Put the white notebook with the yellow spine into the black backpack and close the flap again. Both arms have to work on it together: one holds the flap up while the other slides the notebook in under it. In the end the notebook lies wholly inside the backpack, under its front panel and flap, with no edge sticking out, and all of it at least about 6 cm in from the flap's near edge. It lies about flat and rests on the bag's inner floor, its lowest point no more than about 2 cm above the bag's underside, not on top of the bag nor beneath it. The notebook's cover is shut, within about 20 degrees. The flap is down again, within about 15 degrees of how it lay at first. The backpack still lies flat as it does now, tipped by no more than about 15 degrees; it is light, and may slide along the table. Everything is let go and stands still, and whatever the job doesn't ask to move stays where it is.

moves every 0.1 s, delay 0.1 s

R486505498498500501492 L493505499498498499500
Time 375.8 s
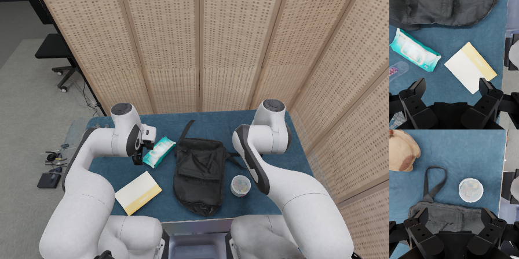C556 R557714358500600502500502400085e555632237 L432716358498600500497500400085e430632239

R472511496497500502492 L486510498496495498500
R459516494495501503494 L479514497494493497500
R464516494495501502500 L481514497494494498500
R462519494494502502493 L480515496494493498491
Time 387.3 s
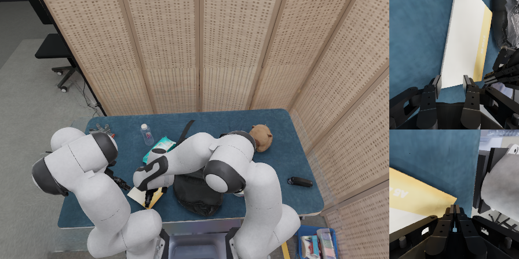C556 R428780317473582450502448414002e520644315 L399779340566571475566429475036e410635312

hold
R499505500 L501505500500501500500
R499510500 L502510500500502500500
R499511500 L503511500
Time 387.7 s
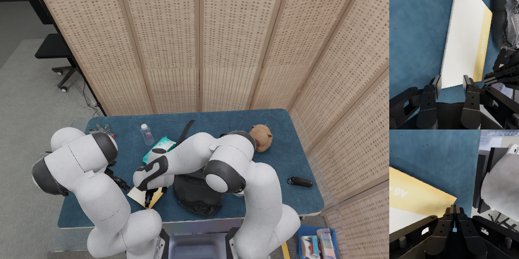C556 R428779317473582449503448415002e520644315 L400779340566571475566429474036e410635312

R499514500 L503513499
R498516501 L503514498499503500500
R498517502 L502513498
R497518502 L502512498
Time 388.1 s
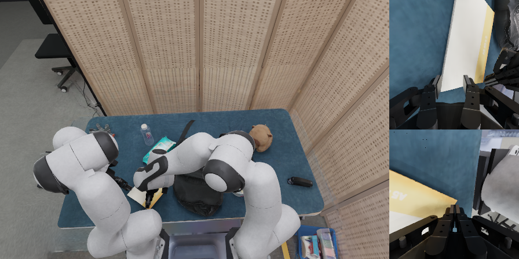C556 R429781316473582449503448415002e520645316 L401781340566571474566429474036e410636313

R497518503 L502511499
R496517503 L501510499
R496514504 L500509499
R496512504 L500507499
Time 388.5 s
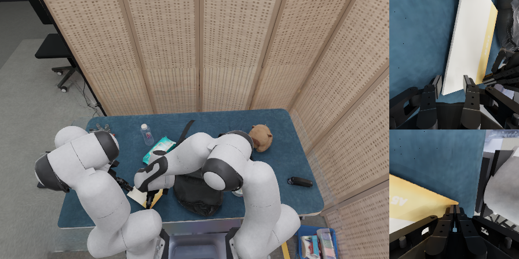C556 R429784316473582449503447415002e519647317 L402783340565571473566429475036e410637315

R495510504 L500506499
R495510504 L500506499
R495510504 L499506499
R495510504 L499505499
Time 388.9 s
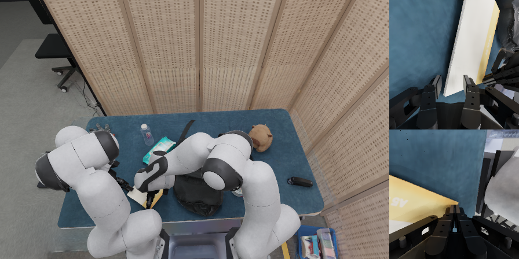C556 R429784316473582449503447415002e519647317 L402783340565571473566429474036e410637315

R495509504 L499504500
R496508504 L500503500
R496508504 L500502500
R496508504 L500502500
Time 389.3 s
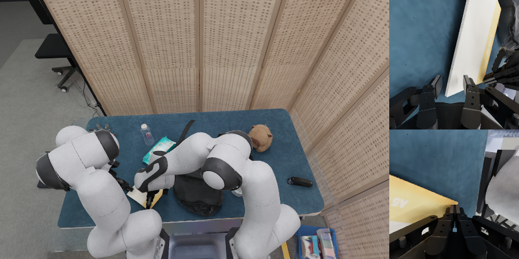C556 R429784316473581449503447415002e518647318 L401784340565571473565429473036e410638316

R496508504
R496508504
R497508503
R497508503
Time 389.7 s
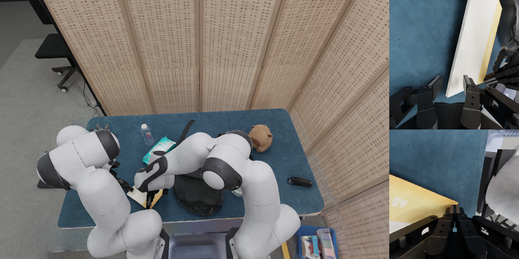C556 R429784316473581449503447415002e518647318 L402784340565571472565429473036e410638316

R497508503
R497508503
R497508503
R497508503 L503498499
R497508503 L507498497
R497508503 L510497495500500498500
R497508503 L512496494499500497500
R497508503 L512494493497500492500
R497508503 L511491493495500488500
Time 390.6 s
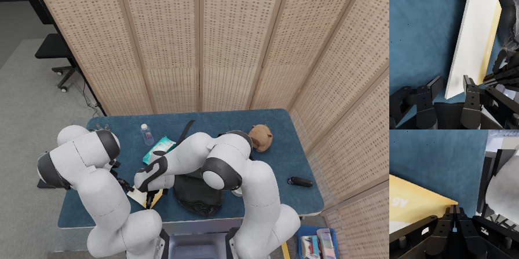C556 R429784316473581449503447415002e518647318 L403784340566570472565429473036e410638317

R497508503 L509490494493500483492
R500500500 L500500500500500500500
L500500500500500500504
L500499499501500502508
